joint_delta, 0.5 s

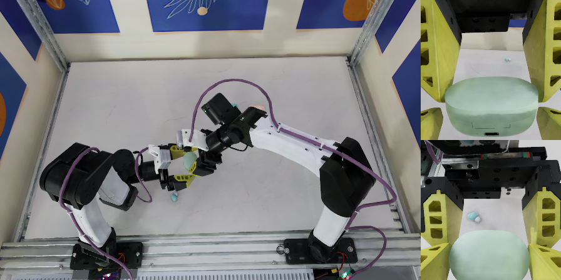R joints 46 99 78 -39 -34 -42, 226 58 158, -12 69 -71, 99 15 -2, 60. L joints -20 102 13 89 60 1, 226 64 131, 16 -99 -1, -99 -16 1, 73. Camera -179 -1 959, 51 0 -86, -2 -100 -2

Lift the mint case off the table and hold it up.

R499499500499501498495 L500496501493499499480
